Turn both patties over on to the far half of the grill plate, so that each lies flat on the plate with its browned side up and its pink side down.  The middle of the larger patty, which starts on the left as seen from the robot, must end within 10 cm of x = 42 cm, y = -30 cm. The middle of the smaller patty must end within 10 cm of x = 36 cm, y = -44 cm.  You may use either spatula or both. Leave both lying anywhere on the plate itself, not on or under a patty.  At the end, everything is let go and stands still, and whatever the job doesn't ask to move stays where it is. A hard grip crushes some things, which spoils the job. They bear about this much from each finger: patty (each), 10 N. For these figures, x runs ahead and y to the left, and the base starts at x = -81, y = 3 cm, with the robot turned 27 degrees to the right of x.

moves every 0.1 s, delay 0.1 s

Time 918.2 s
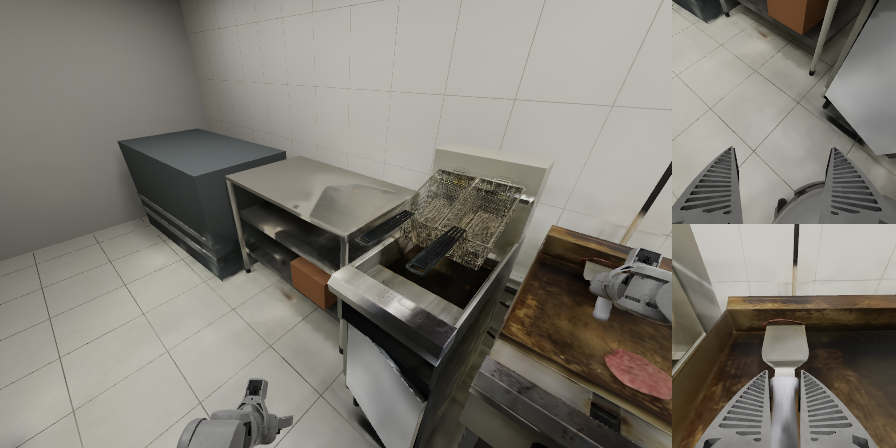C530 R688630389558555560572501430038e605594262 L453717347501588547600500498119e439609233 E500530

R522478520
R520483519501499499490
R513489511
R508493503
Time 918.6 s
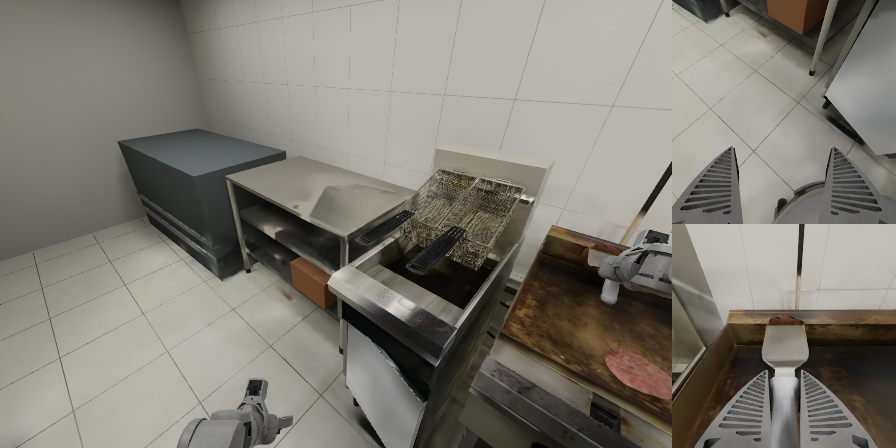C530 R695624396557555562573501432038e609587270 L453717347501588547600500498119e439609233 E500530

R503497501
R503498500
R502498500
R502497500
R502498500
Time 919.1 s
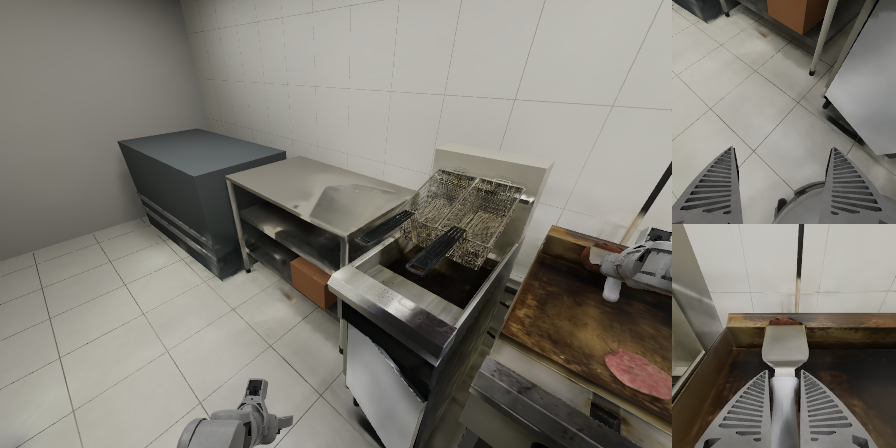C530 R696623396557554562573501432038e609586271 L453717347501588547600500498119e439609233 E500530

R502499500
hold
hold
hold
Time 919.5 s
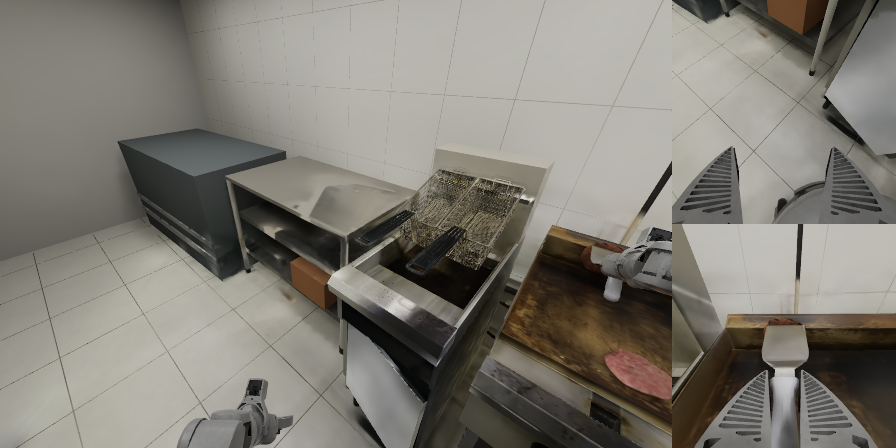C530 R697622396557554562573501432038e609586271 L453717347501588547600500498119e439609233 E500530

R499497502
R498495503500501501490
R501495505
R503498507
R505500508
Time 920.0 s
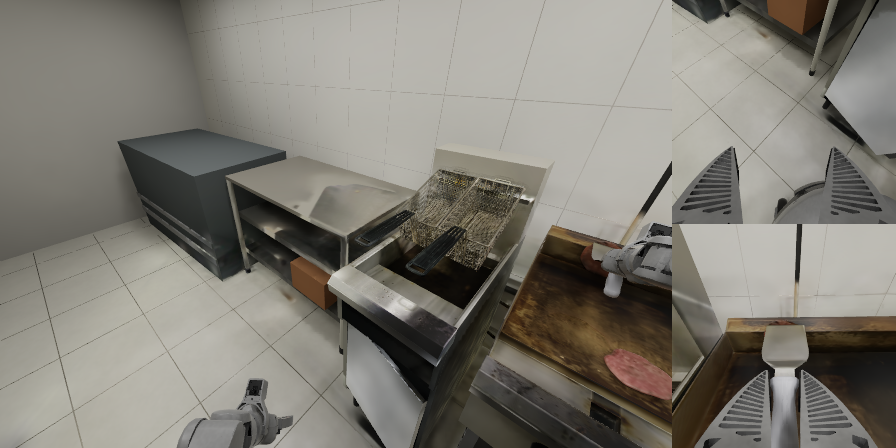C530 R697620398558554562572501431038e609585273 L453717347501588547600500498119e439609233 E500530

R508500508
R508502508
R508504508
R505508506
